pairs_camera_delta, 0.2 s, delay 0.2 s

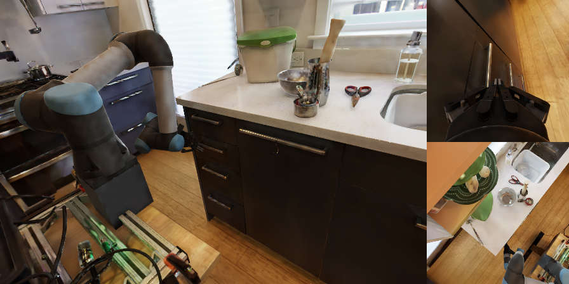R -70 34 1156, 83 49 25, -45 87 -20, 1. Camera 369, -13 -85 -51

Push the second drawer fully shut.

position x=-8 y=-2 z=-11 rotation rx=+0.2 ry=+0.0 rz=-0.1 grip=-1
